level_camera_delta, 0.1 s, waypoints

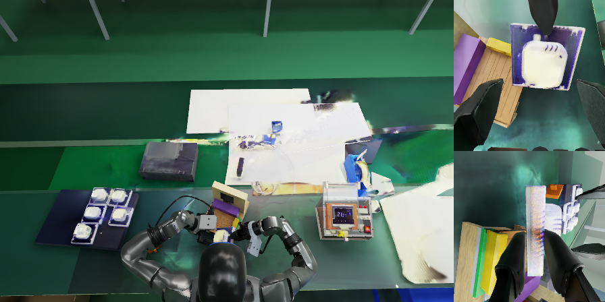R 15 1021 304, -79 60 -13, -61 -79 9, 17. L -63 996 318, 63 78 -3, -8 3 -100, 70. Camera 1178, -1 82 57, 100 1 0

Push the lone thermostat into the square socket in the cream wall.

R500500500499500501483 L504498508508485484499
